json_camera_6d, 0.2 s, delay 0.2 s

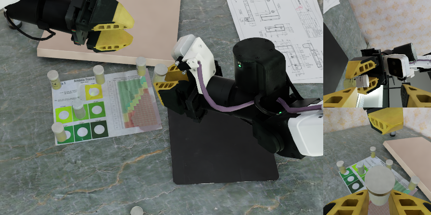R 3 -44 700, -84 -22 50, 47 -75 47, 19. L -57 -126 669, 97 25 -1, 8 -31 -95, 44. Camera 711, 1 -55 -83
{"right": {"position": [0.003, -0.044, 0.700], "rotation": [-0.268, -0.627, -0.731, 0.471, -0.747, 0.469], "gripper": 0.019}, "left": {"position": [-0.057, -0.126, 0.669], "rotation": [0.240, -0.916, 0.322, 0.075, -0.314, -0.947], "gripper": 0.044}}

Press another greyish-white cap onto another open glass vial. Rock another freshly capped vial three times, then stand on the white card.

{"right": {"position": [0.005, -0.031, 0.708], "rotation": [-0.306, -0.662, -0.684, 0.463, -0.731, 0.501], "gripper": 0.000}, "left": {"position": [-0.057, -0.130, 0.663], "rotation": [0.235, -0.917, 0.321, 0.059, -0.316, -0.947], "gripper": 0.043}}
